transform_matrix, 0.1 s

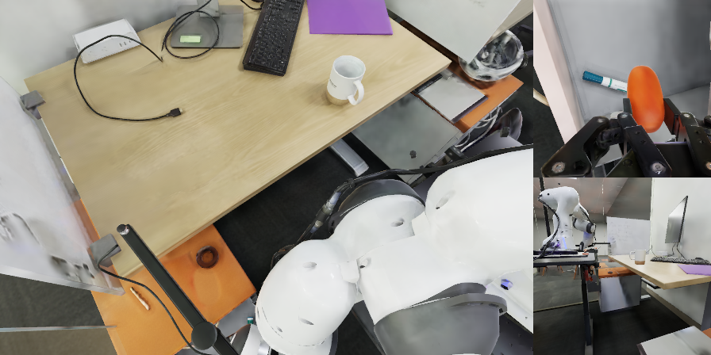R 141 535 -275, 25 -8 -96, 96 -14 26, 38. Camera 163 445 676, 37 -26 -89, -56 -83 1
matrix: 0.153 0.956 0.249 0.141 0.987 -0.136 -0.085 0.535 -0.047 0.258 -0.965 -0.275; gripper: 0.038

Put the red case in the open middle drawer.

matrix: 0.053 0.975 0.216 0.137 0.996 -0.035 -0.084 0.510 -0.074 0.220 -0.973 -0.301; gripper: 0.001
